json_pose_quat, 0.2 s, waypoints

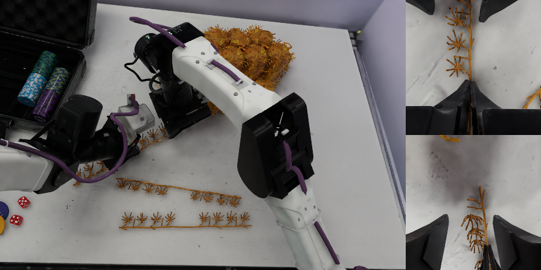R 398 -31 34, 6 -19 -98, -92 -40 2, 55. L 337 41 23, 43 -71 -56, -85 -52 1, 3. Camera 3 1 717, 47 -14 -87, -5 -99 13
{"right": {"position": [0.398, -0.031, 0.034], "rotation": [0.061, 0.833, -0.545, 0.077], "gripper": 0.055}, "left": {"position": [0.337, 0.041, 0.023], "rotation": [0.232, 0.772, -0.430, 0.406], "gripper": 0.003}}

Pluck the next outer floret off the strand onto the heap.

{"right": {"position": [0.397, -0.028, 0.030], "rotation": [0.061, 0.833, -0.545, 0.076], "gripper": 0.040}, "left": {"gripper": 0.000}}
